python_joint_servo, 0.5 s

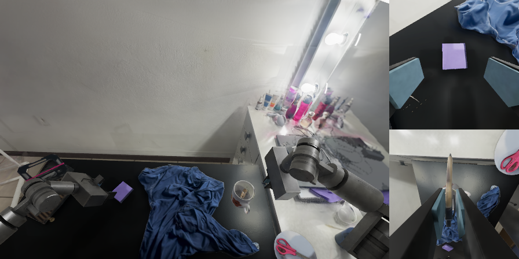R joints 136 -77 33 95 38 -104 -31, 411 -290 183, 16 1 -99, -99 -1 -16, 13. L joints -90 -67 121 -103 -21 61 4, 443 360 83, 41 -30 -86, -60 -80 -1, 82. Torso joints 145. Base. Camera 78 -1 821, 69 -2 -72, -1 -100 1
right.servo_j([2.366, -1.350, 0.580, 1.663, 0.661, -1.813, -0.545])
right.gripper.move(0.013)
left.servo_j([-1.578, -1.176, 2.105, -1.798, -0.374, 1.063, 0.078])
left.gripper.move(0.082)
torso.move(0.145)
base.move(0.000, 0.000, 0.000)

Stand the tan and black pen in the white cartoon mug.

right.servo_j([2.431, -1.373, 0.804, 1.571, 0.952, -1.569, -0.349])
right.gripper.move(0.000)
